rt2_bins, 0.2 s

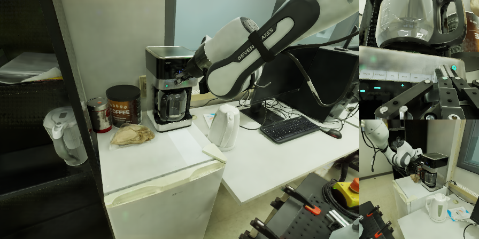R 694 91 399, 72 9 -69, -12 99 0, 0. Camera 162 498 659, 65 -53 -55, -59 -80 7

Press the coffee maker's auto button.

0 131 128 128 128 128 128 255
